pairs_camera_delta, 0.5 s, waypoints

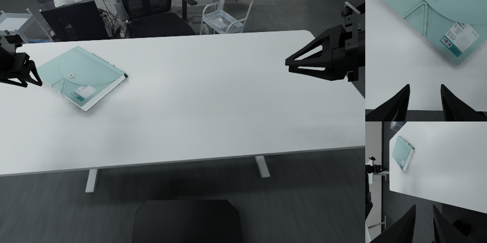R 228 -118 333, -68 1 74, 70 31 64, 23. L -485 -123 520, 0 42 91, 99 -10 5, 44. Base. Camera 547, 0 -50 -86

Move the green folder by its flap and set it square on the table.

R: position x=+0 y=+0 z=+1 rotation rx=-0.1 ry=+0.0 rz=+0.2 grip=+1 | L: position x=+0 y=+0 z=+0 rotation rx=-0.1 ry=+0.3 rz=+0.0 grip=-1 | base forward=+25 left=+0 turn_left=-0.1
